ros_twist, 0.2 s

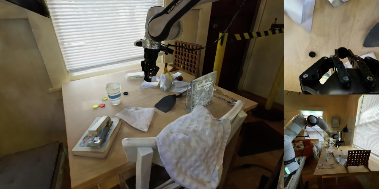R 707 169 119, 11 11 -99, -98 20 -8, 29. Camera 167 734 441, 64 -61 -47, -71 -70 -6

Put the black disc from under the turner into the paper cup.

twist: {linear: {x: 0.059, y: 0.106, z: 0.047}, angular: {x: 0.16, y: -0.07, z: -0.66}}
gripper: {position: 0.000}
